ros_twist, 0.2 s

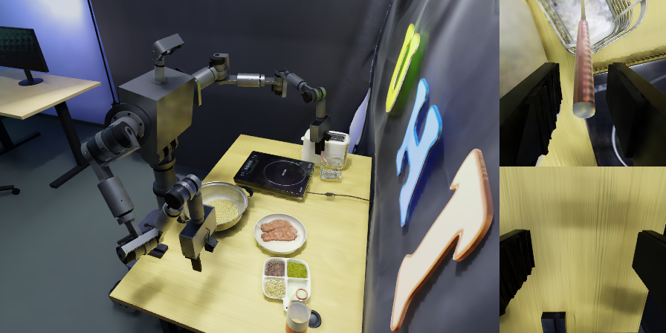R 347 -459 147, 2 -1 -100, -1 -100 1, 72. L 594 337 147, 11 -1 -99, -26 -97 -2, 32. Camera 705 -1009 939, -28 78 -56, 94 34 0

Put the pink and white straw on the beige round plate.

right_twist: {linear: {x: 0.000, y: 0.000, z: 0.000}, angular: {x: 0.00, y: 0.00, z: 0.00}}
right_gripper: {position: 0.072}
left_twist: {linear: {x: 0.000, y: 0.000, z: -0.009}, angular: {x: 0.00, y: 0.00, z: 0.00}}
left_gripper: {position: 0.030}
